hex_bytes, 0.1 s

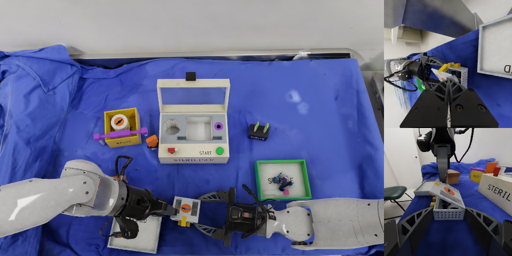R 22 803 74, -95 27 15, 16 0 99, 60. L -50 752 72, 70 71 -10, -70 70 12, 0. Camera 825, 0 93 37, 100 0 0

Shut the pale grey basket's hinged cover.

800800800800800800C9B81F83082C800800800FFF
